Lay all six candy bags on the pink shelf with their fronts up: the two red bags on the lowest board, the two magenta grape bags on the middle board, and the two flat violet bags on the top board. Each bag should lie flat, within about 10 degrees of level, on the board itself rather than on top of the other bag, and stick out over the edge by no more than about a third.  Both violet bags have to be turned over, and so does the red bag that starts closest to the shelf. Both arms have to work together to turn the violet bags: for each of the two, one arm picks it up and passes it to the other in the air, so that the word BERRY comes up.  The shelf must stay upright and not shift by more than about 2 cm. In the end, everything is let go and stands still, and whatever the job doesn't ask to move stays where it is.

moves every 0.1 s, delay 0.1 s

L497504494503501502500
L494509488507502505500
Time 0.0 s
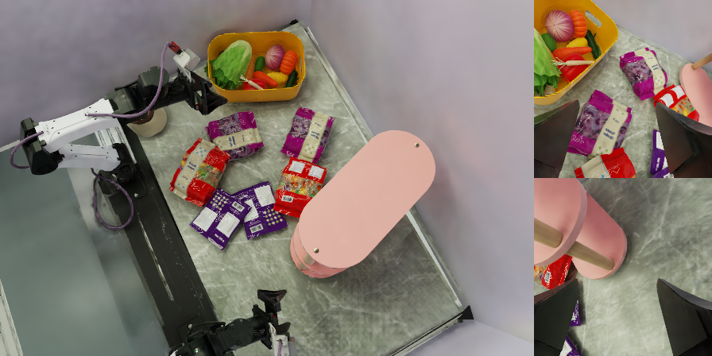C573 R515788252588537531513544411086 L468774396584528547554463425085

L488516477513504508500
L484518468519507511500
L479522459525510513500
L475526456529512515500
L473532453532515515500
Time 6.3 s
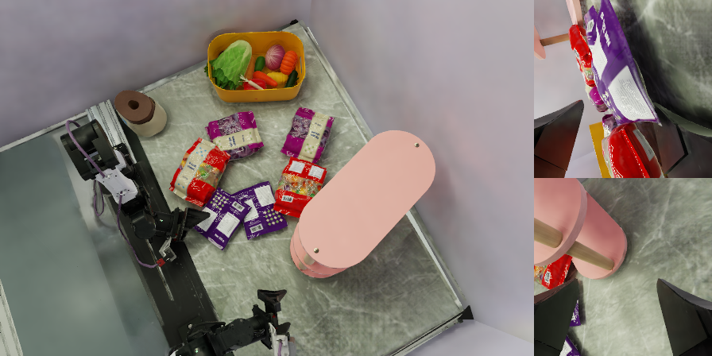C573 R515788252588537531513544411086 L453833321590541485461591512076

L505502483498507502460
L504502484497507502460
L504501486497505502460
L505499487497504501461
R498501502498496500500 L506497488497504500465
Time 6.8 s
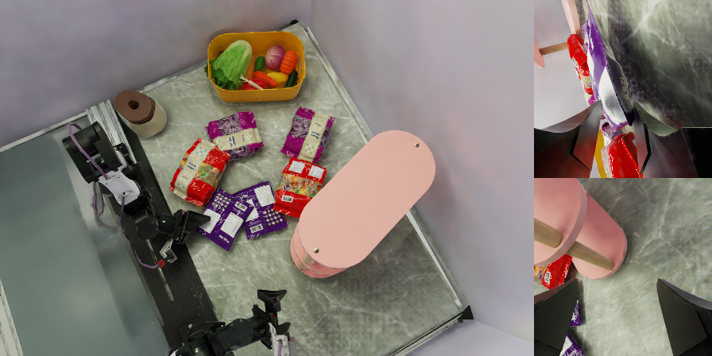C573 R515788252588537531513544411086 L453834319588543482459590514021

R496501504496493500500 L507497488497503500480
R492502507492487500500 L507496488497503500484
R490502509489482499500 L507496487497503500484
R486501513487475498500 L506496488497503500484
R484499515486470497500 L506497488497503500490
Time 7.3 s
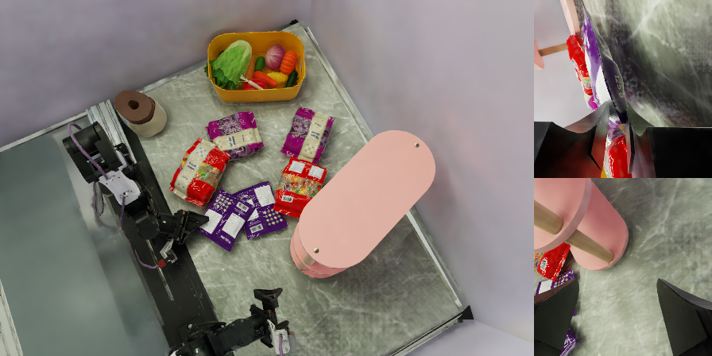C573 R513791255582541539524537410086 L454834318588543482459590514016

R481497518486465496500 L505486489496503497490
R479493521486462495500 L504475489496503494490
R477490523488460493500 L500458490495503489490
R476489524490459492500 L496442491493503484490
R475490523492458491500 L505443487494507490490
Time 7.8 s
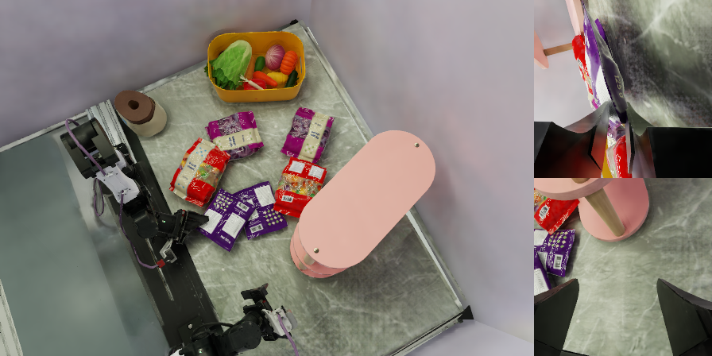C573 R506794260565548559554524420086 L454830318590540480462592513016

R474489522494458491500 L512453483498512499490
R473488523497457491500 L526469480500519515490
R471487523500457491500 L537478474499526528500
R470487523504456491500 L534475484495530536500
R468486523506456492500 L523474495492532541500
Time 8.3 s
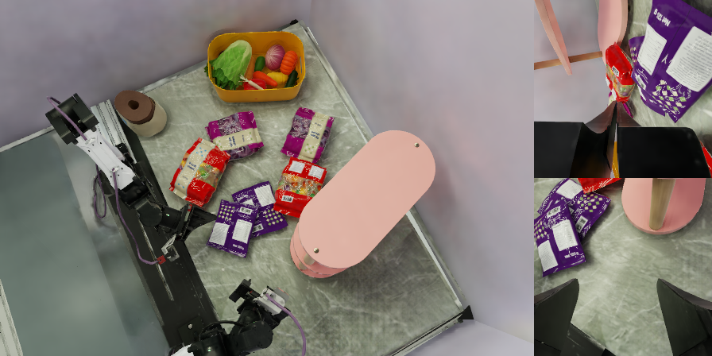C573 R496795267532551580588515455086 L468808315585542468458590508000

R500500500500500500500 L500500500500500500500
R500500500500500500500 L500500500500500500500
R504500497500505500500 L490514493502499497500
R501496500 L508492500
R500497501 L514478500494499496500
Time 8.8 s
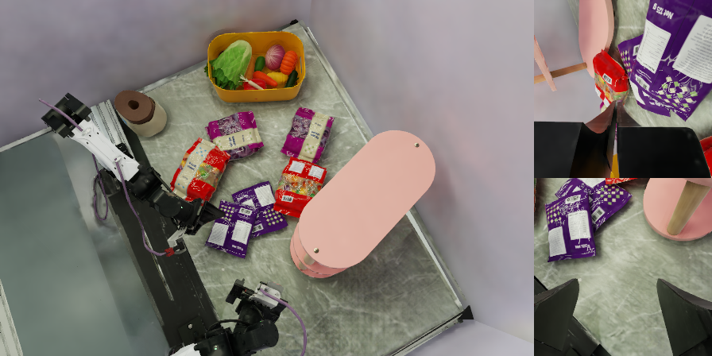C573 R494796268525551582592515463086 L469810318578552467448585512000

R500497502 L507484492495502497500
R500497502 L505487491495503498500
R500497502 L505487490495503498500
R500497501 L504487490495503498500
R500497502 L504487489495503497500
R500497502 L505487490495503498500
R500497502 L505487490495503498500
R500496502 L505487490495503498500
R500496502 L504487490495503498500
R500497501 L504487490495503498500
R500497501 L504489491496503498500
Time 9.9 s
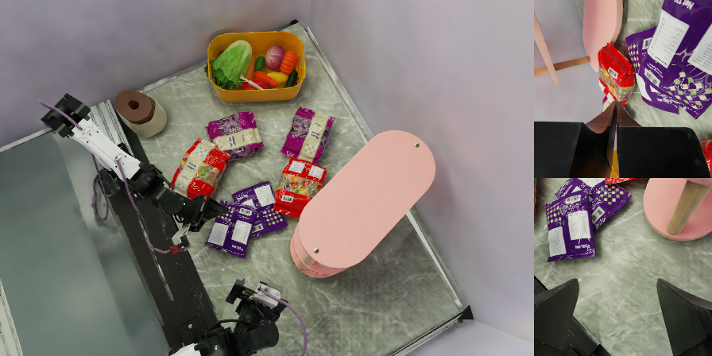C573 R494796268525551582592515463086 L471807319580550468450586509000

R500497501 L503492492496503498500
R500497501 L503492492496503498500
R500497502 L502492492496503498500
R500496502 L502492492496503499500
R500497502 L503492493496503499500
R500497501 L502492492496503498500
R500497501 L502492493497503498500
R500497501 L503492493497502498500
R500497501 L503492493497502498500
R500497501 L503492493497502498500
R500497501 L503492493496503498500
R500497501 L502492492496503499500
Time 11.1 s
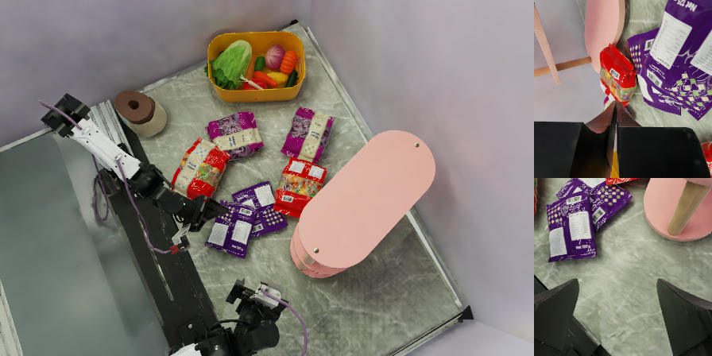C573 R494796268525550583592516463086 L471807319580550467450586509000

R500497501 L503492493497502498500
R500497501 L503492494497502498500
R501497501 L503493494497502498500
R501498501 L502493494497502498500
R501498501 L502493494497502498500
R501497501 L502493494497502498500
R500498500 L503493494497502498500
R500498500 L503493494497502498500
R500498501 L502493495497502499500
R500498500 L502494495497502499500
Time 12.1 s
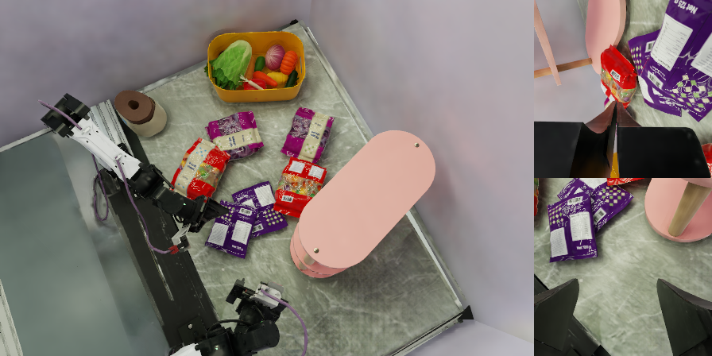C573 R494795269524550583592516464086 L471807318580550466450586509000

R500498500 L502494495497501499500
R500498500 L502494496
R501498500 L502494496
R500492498499500494500 L500498493497498503500
R500487496499499489500 L497502490497494507500
R500479493498499482500 L493507487497489512500
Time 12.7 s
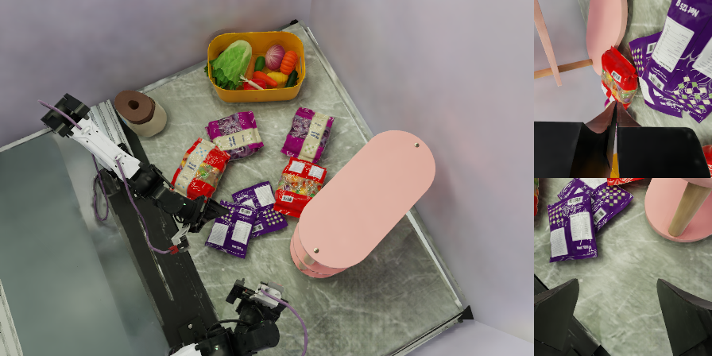C573 R494795269524550583592515464086 L472805317580550466449586506000

R499472490497499477500 L487515485499485517500
R500468487496500474500 L482522487501481519514
R501469485495501473500 L480524491503477520506
R501471483494502473500 L478524493505474518522
R501474482493503474500 L476523494507472516514
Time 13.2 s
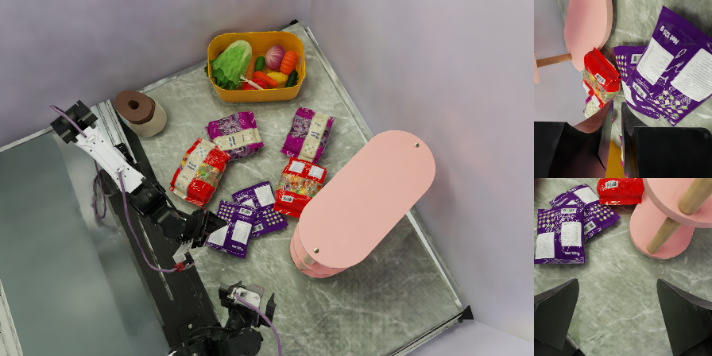C573 R493784266535541585594488467086 L469807308575561477436577497008

R501472482493504474500 L474521494508471512538
R501470482493505474500 L473519495510470508525
R501469481493505474500 L473516496510469503540
R501470481493506475500 L474513497510468499526
R501474482494506478500 L477512498508468495520
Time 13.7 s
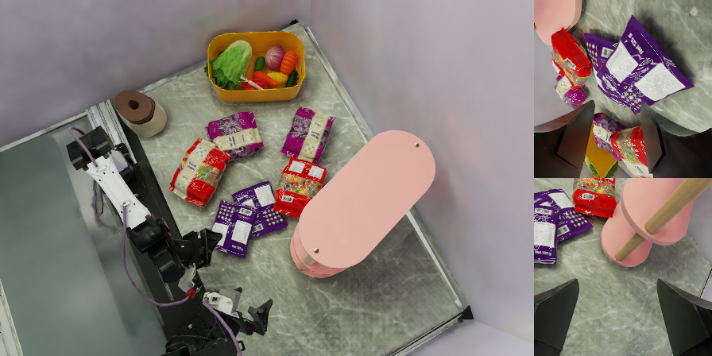C573 R492772261548530582583455468086 L460814298571571505431570479067

R500480485494506482500 L480510500506469491505
R502488489495505489500 L484511503504470488500
R503493491496505494500 L487511504504472486500
R503497493497505497500 L492510505509476484500
R502499494498504498500 L496508506515480484500
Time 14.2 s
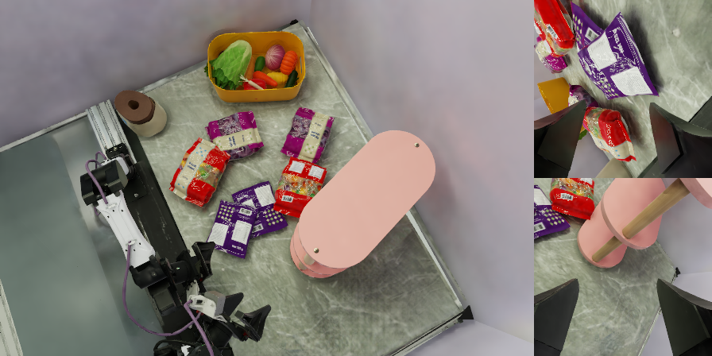C573 R492767259554525580575442468086 L456820291572564529449576459071

R502500494498504499500 L500508509522486485500
R502499494499504499500 L503507512528491486500
R501499495499503499500 L505507516527496489500
R501499495499503499500 L506507517523499492500
R500499496499503499500 L503499515517501494500
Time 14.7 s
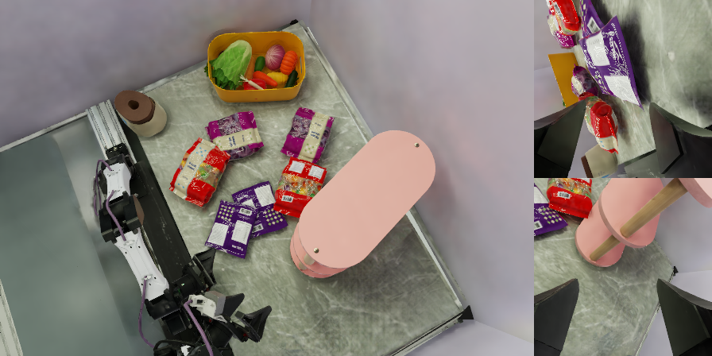C573 R492767259555526580574441468086 L458828290573548548464587467071

R500500497 L502492511512502495500
R500500497 L502490509510502496500
R500500496499503500500 L501491508509502498500
R500500496499503500500 L500492509509502499500
R500500496499503500500 L500492508509502499500
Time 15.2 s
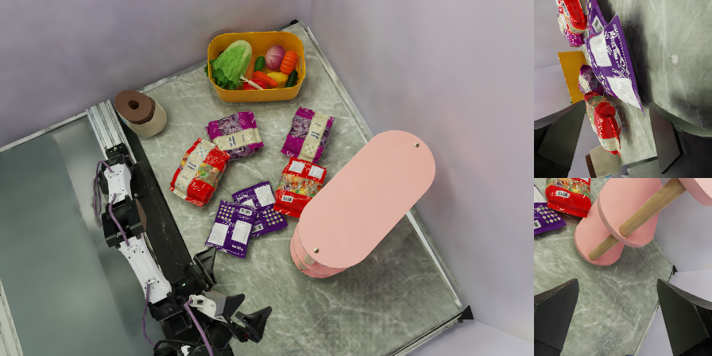C573 R492767258555526579574441468086 L459829291575543550468590471071

R500499496499503500500 L500492509509502499500
R500500496499503500500 L500492509509502499500
R500499496 L500493508509502499500
R500499497 L500493508509502499500
R500499497 L500493509509501499500
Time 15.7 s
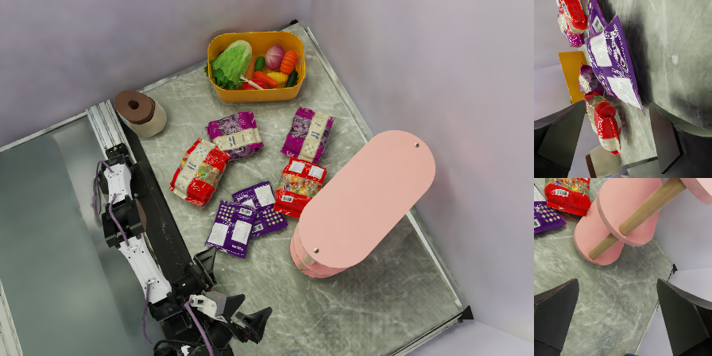C573 R492768258556526579574441467086 L459828291575543550468590471071

R500498497 L500493509509501499500
R500499497 L499493509509502499500
R500498497 L499493508509502499500
R500498497 L499493508509502499500
R500499497 L500493508509502499500
R500499497 L500493508509502499500
R500499497 L499493508509502499500
R500499497 L499493508509502499500
R500499497 L499493508509502499500
R500499497 L499493508509502500500
R500498497 L499493508509502500500
R500498498 L499494508508501500500
R499498498 L499495508508501500500
R500498498 L499495507508501500500
R500498498 L499496507507501500500
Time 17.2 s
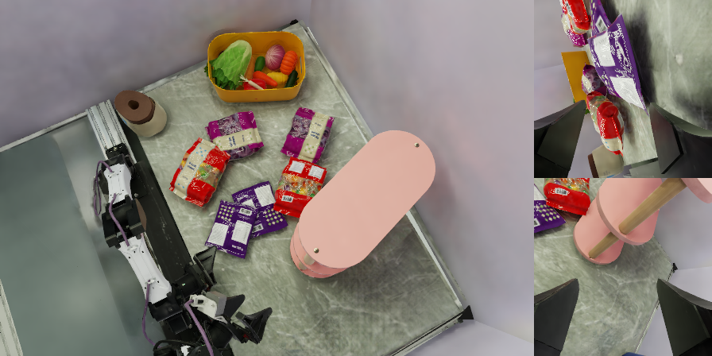C573 R492768258556526579574441467086 L459828292576541551468591473071

R500498498 L499496506507501500500
R500499498 L499497506506501500500
R500498498 L499496506506501500500
R500498498 L503504511506501500500
R500499498 L507511516506501500500
R500499498 L512515521507501500500
R500499498 L517513523506501500500
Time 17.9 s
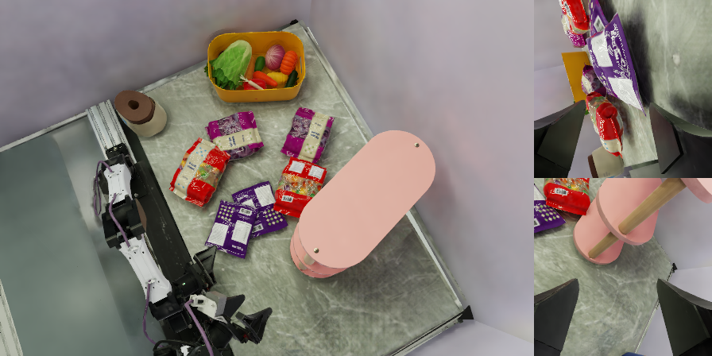C573 R492767258556526579574441467086 L459831294576541551467591476071

R500499498 L523505523504501499500
R500499498 L525499522503501499500
R500499498 L524498519
R499499499 L523498517
R500499499 L516498513
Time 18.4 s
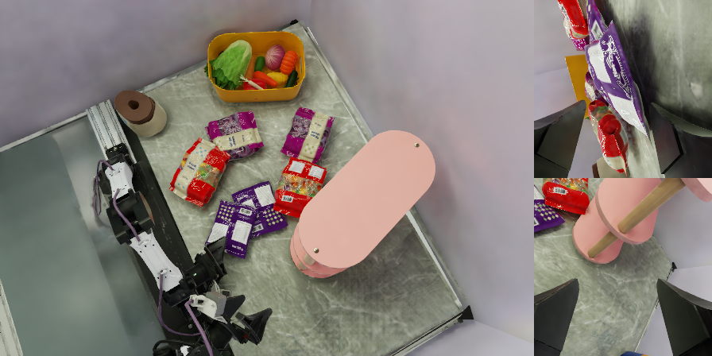C573 R492767258557526578574441467086 L466833301576538552468593479071

L514498512
L512498511
L511498512
L509498512
L508498512
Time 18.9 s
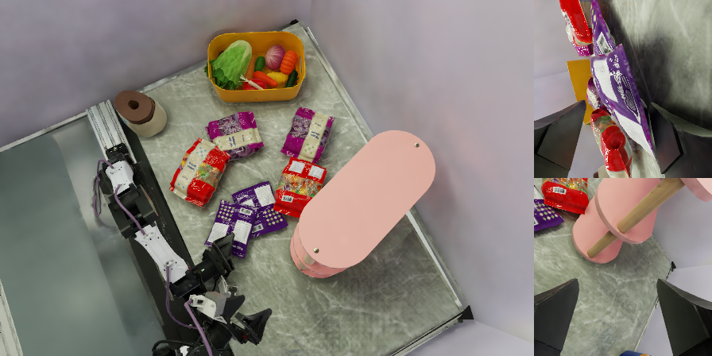C573 R492767257557526578573441466086 L472833303577537552469593479071

L506498511
L506498512
L507498513
L507498513
L505498511
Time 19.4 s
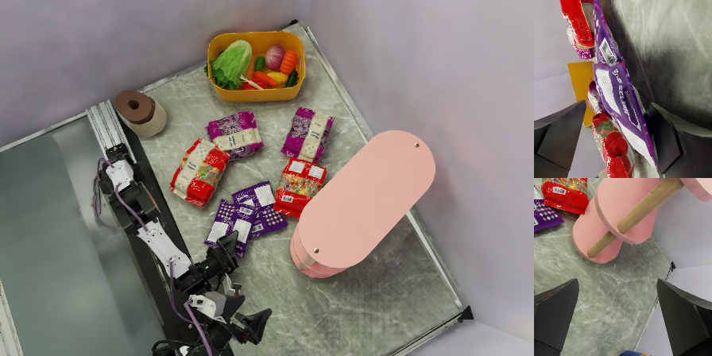C573 R492767257557526578573441466086 L475833305577537551469593480071

L502498509
L500498508
L499498508
L499498508
L499498508
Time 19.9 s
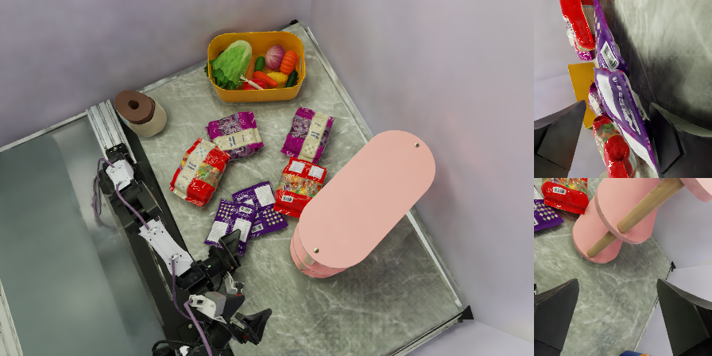C573 R492767257557526578573441466086 L476833306577537551469593480071

L499498508
L499498507
L498498506
L498498506
L498498505
L498498506
L498498505
L498498505
L498498506
L498498505
L498498505
L498498505
L498498505
L498498506
L498498505
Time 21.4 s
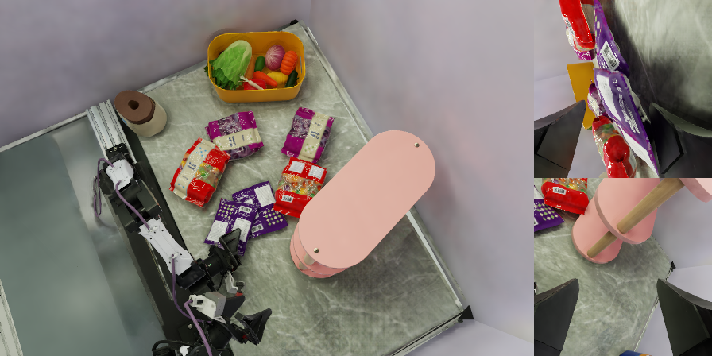C573 R492767257557526578573441466086 L476833306577538551468592479071

L499498504
L499498503
L499498503
L499498503
L499498503501500501469
L499498502501500501469
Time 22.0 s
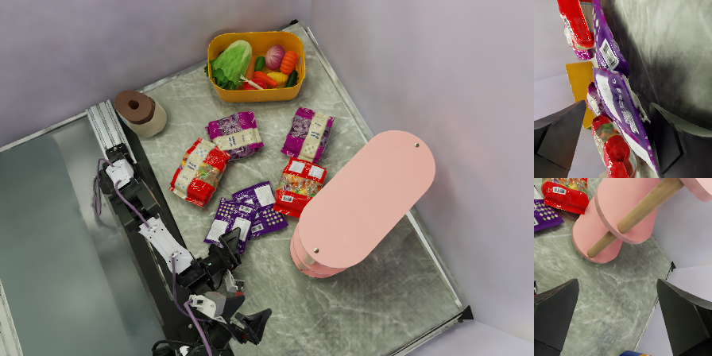C573 R492767257557526578573441466086 L476834307577539551468592478067

L500497502501500500476
L500495502
L500495501
L500495501
L500494501
L501494501501500499460
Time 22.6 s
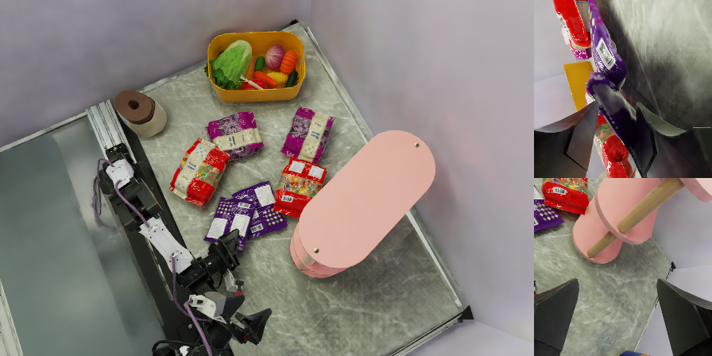C573 R492767258557526578573441467086 L475834307576540551467592478041

L501494502501500499460
L501494502501500499468
L502494502501500499470
L502494502501500499470
L502494502501500499470
L502494502
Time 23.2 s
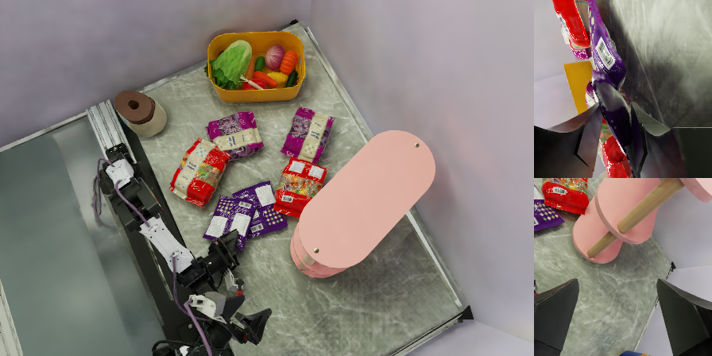C573 R492767258557526578573441467086 L476834308576540552466592479030

L502494502
L502494502
L502494501
L501483501502500496490
L501473500504500494490
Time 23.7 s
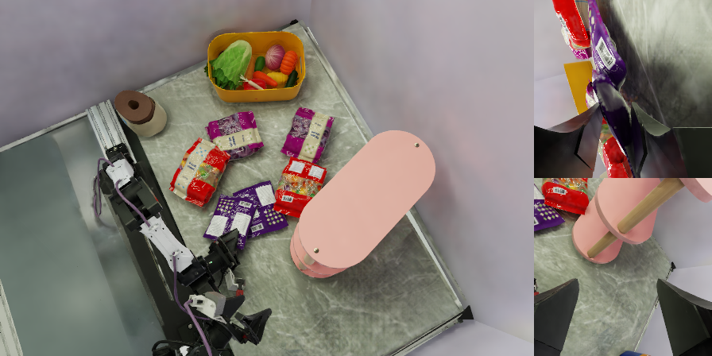C573 R492767258557526578573441467086 L476834308576540552466592479030

L497457498507500489490
L494442496510500485490
L490432495504500481490
L487426493496500478490
L486433494481502478490
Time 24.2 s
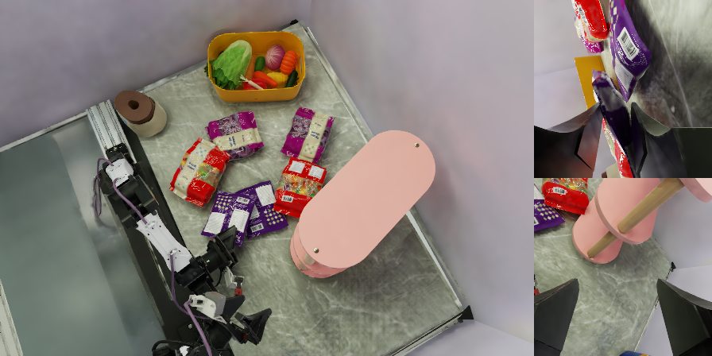C573 R492767258557526578573441467086 L474824309577534554473594479030

L486443499469503479490
L488458503462505482490
L493471498456507484490
L499479490453510486490
L501482485453512488490
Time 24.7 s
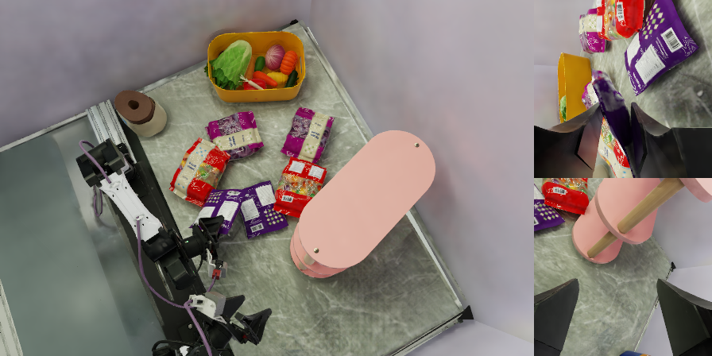C573 R492767258557526578573441467086 L467808312586538534489580441030

L503480482452514488490
L504475481451515488490
L503469479450517487490
L503464477450518487490
L502457475449520487490
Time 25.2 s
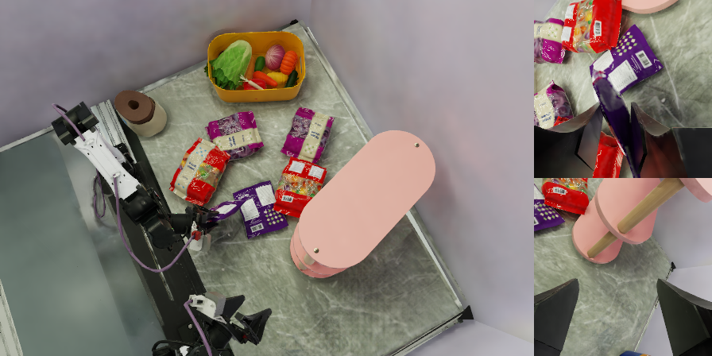C573 R492767258557526578573441467086 L465803312592539500483539410030

L501452474448522487490
R499499504498496501500 L497446475449525486490
R498498508497492501500 L494440475450528485490
R496497514494486503500 L489432476452532482490
R495498519493481504500 L485424477455536480490
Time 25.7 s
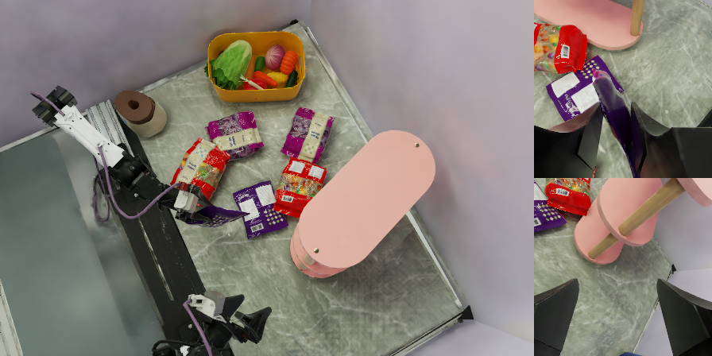C573 R492766259554527580575441470086 L464793312592523468468495405029

R491498524492473506500 L477417482460541476490
R487498528492468508500 L469411485466544471490
R482496532495462509500 L460410488476547467490
R478495534497460510500 L452413489485549464490
R472493535502458511500 L448424489496547465490
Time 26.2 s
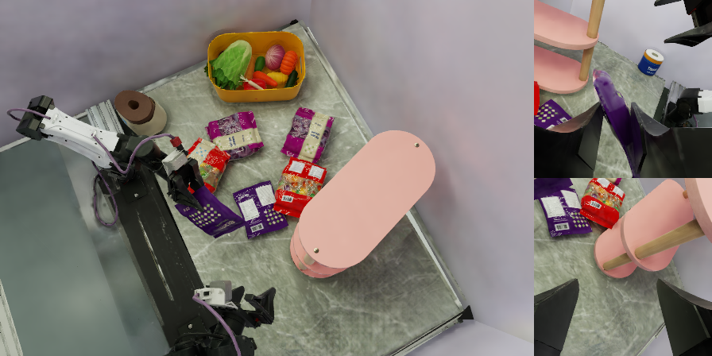C573 R492763267525539589584446499086 L460771314576485437436469430029

R468489534506458513500 L448438489504544468490
R460487533508461517500 L453455489510537473490
R454484532509463521500 L461461491511530476490
R443488525505471526500 L471470493509521481490
R438490515500478530500 L481479494506513487490
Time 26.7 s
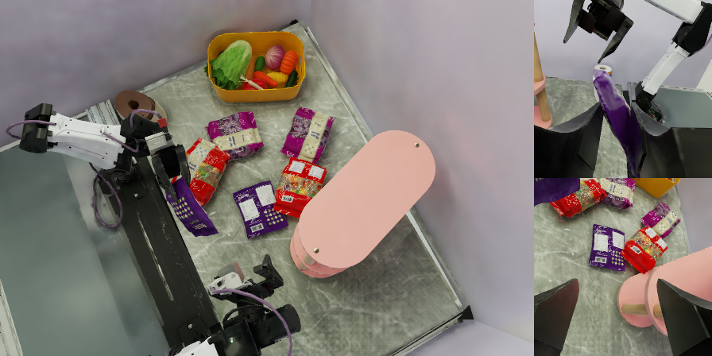C573 R485760282471535589583463541086 L447755314536470412407492465029

R439495504495487530500 L490486496503507492490
R445498498491493530500 L496488497501504494490
R455501495489498528500 L500487498500502495490
R460503493489500526500 L502487499499501496490
R470503493491500520500 L503487500499500496490
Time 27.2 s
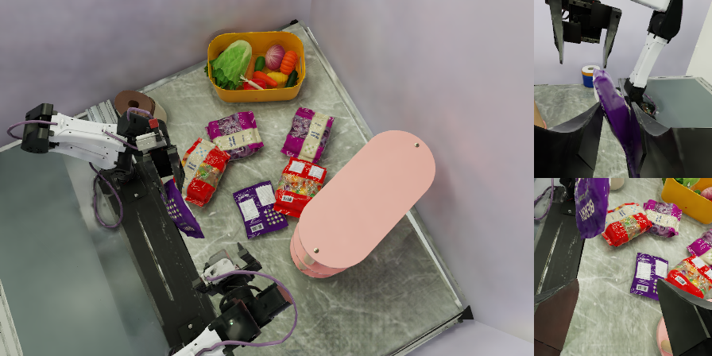C573 R468758283453532582584488553086 L443754313529471409404498471029

R481503495494500515500 L503487500499500496490
R489503497496500511500 L504487500499500496490
R491503498498500509500 L504487500499500497490
R491503498498500508500 L504487500499500496490
R491503498498500507500 L504487500499500496490
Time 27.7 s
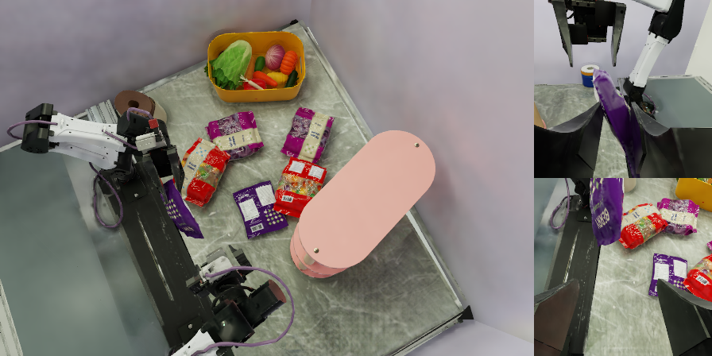C573 R465758283451531582585496552086 L443755313528472408404498471029

R491503498499499507500 L504487500498500497490
R491503498499499506500 L505487500498500497490
R491503497499499506500 L505487500498500497490
R491503497499499506500 L505487500499499497490
R491503497499499506500 L506488500499499497490
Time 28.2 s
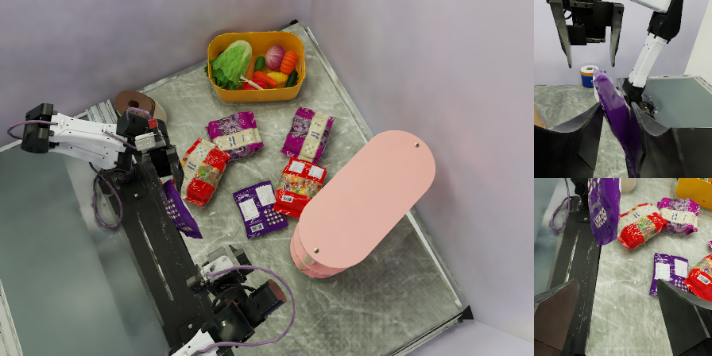C573 R466758283452531582585497552086 L443754313528471408404498471029

R491503498499499506500 L506488500499499497490
R491503497499499506500 L505487500499499497490
R491502498499499505500 L505487500499499496490
R491500498500499505500 L505487500499499496490
R492500498500499505500 L505487500499499496490
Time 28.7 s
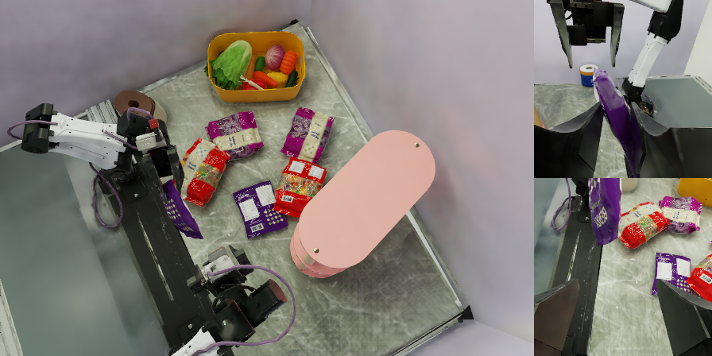C573 R465759283451531582585498552086 L443755313528472408404497471029

R492500498500499504500 L505487500499499496490
R493500498500499504500 L505487500499499496490
R493500498500499504500 L505487500499499496490
R493500498500499504500 L505487500499499496490
R493500498500499504500 L505489500499499496490
R493500498500499504500 L505493500
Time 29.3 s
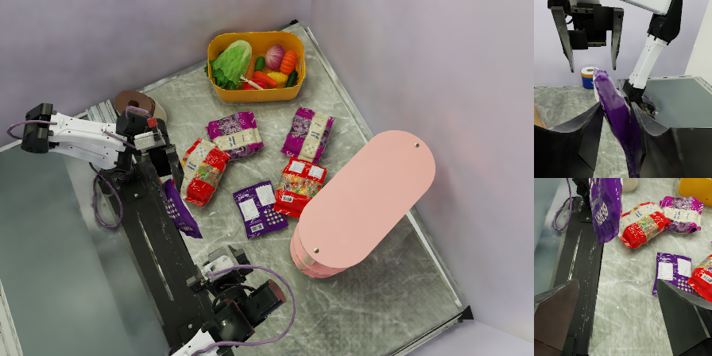C573 R465759283451531581585499552086 L443752313527471408404500471029

R493500498500499504500 L504498500
R494500498500499503500 L503498500
R495500499 L502498500
R497500499 L502497500
R497500499 L502498500
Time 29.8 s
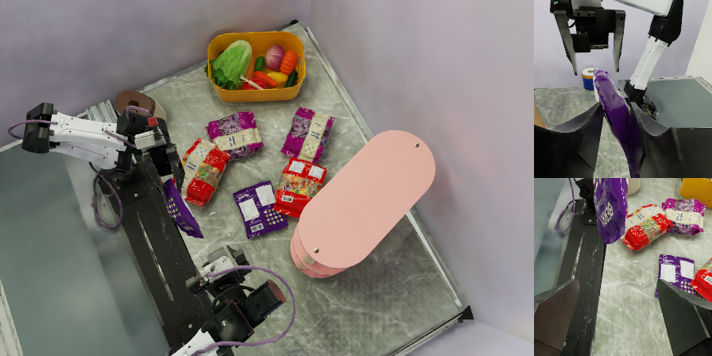C573 R464759283450530581585500552086 L443752313527471408404499471029

R498500499 L502498500
L502498500
R492503509500499505500 L503498500
R486506518499498510500 L502498500
R481507527499497514500 L502498500
R484502534500498515500 L502497500
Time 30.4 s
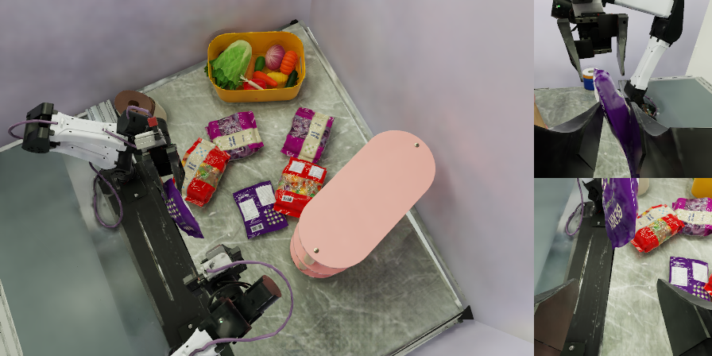C573 R459762284445528579583508555086 L444752313527471408404500471028

R489496537501500514500 L502497500
R492492537502501512500 L502497500
R495488533503502509500 L502497500
R500488525503504505500 L502497500
R502488522503504503500 L502497500
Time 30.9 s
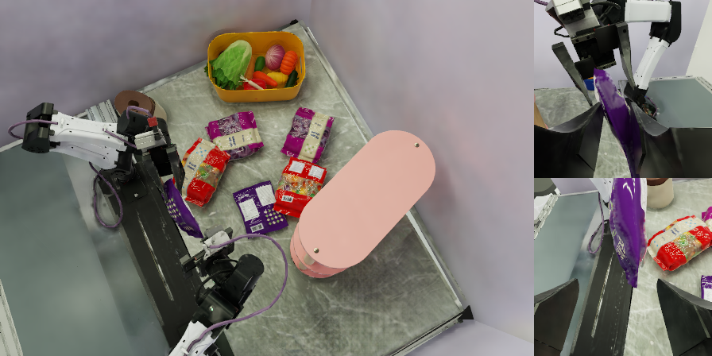C573 R451763294436519575577525559086 L444752313527471408404500471028

R503490519503505502500 L502498500
R503493518502505501500 L501498501
R503496518502505501500 L501499501
R504496517502505500500
R505497518502505500500
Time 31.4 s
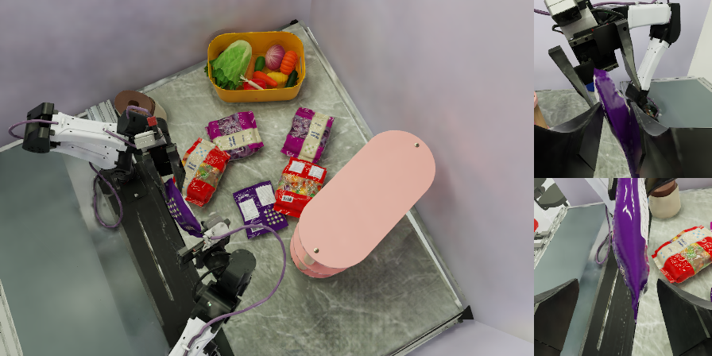C573 R449761298434514574574529561086 L444751313528470409404501471028

R505498518501506500500
R507499517501506500500
R508500515501506499500
R510501513501507498500
R510501511501507498460
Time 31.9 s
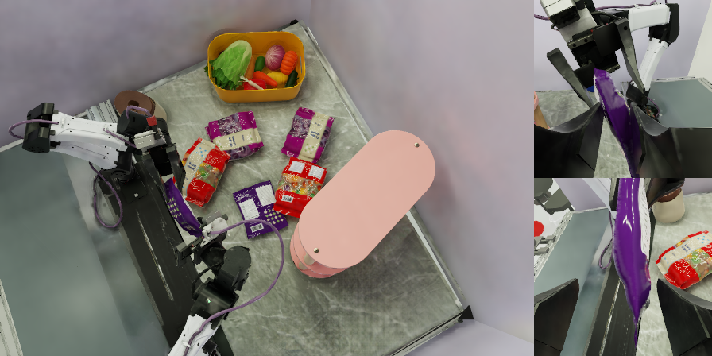C573 R447760300433511573572531562086 L444751313528470409404501471028

R510502510501506498460
R510502510501506497460
R507500508501504498460
R507500507501504498460
R504498504502502499471 L502501500
